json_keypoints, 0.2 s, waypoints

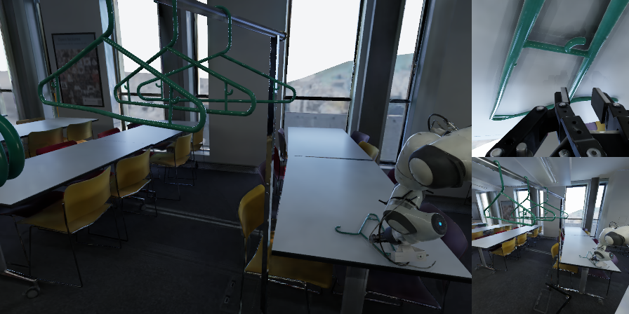R 579 -370 27, 69 -27 -67, 43 90 7, 32. Camera 56 728 710, 79 -55 -28, -57 -82 1
{"arm": {"points": [495.9, -336.7, 107.1, 568.0, -393.1, 25.2, 590.2, -346.3, 29.0]}}

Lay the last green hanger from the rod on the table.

{"arm": {"points": [488.7, -323.8, 169.6, 563.1, -376.7, 87.4, 584.8, -329.4, 93.3]}}
